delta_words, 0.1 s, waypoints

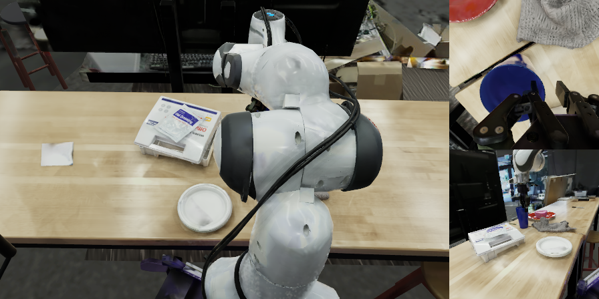R 109 770 757, 2 100 3, -54 4 -84, 34. Camera 908, 0 78 63, 100 0 0

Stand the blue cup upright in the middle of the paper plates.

R right 2 down 6 away 8 tipaway 1 tipright 1 close 34
